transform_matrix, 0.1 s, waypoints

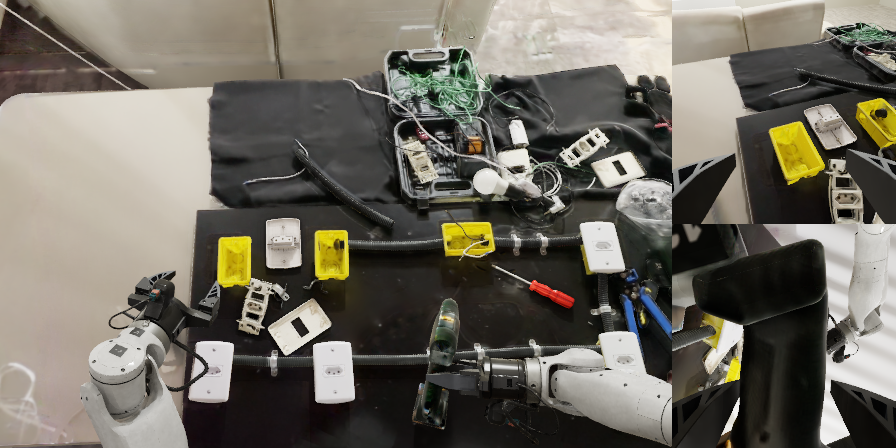R 296 -139 160, 14 98 -17, -36 20 91, 64. L 470 291 198, 79 -27 -55, -31 -95 1, 90. Camera 67 57 1244, 44 -3 -90, -5 -100 1
right matrix: -0.922 -0.364 0.135 0.296 0.062 0.205 0.977 -0.139 -0.383 0.909 -0.166 0.160; gripper: 0.064
left matrix: 0.526 -0.311 0.791 0.470 -0.162 -0.950 -0.266 0.291 0.835 0.012 -0.551 0.198; gripper: 0.090

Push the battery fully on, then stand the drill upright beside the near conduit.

right matrix: -0.886 -0.462 0.049 0.286 -0.011 0.126 0.992 -0.136 -0.464 0.878 -0.117 0.154; gripper: 0.023
